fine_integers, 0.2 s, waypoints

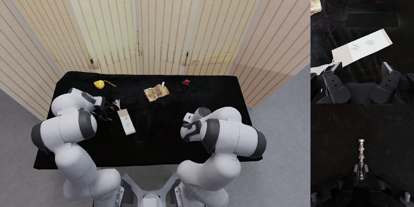R 374 -295 37, 3 4 -100, 88 -48 1, 10. L 473 272 109, -3 -57 -82, -100 4 0, 75. Camera -89 -43 1268, 49 0 -87, 0 -100 -1
37367,-29530,3681,-26910,-15894,-714,1006,47312,27215,10915,18299,-19078,5709,7493

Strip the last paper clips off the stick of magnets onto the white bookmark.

38470,-29030,2670,-26613,-16010,-738,4011,47210,27146,11099,18272,-19087,5745,7490
